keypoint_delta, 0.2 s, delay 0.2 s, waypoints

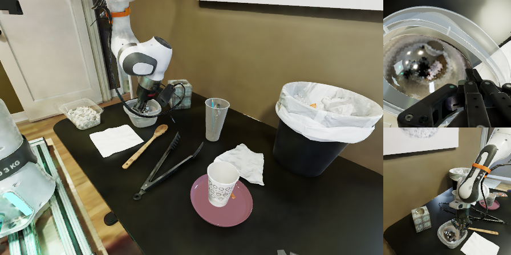R -212 434 744, -35 93 14, -22 6 -97, 4. Camera 501, 4 55 84, 100 -6 0

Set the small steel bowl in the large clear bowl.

R500499499500500508497500493
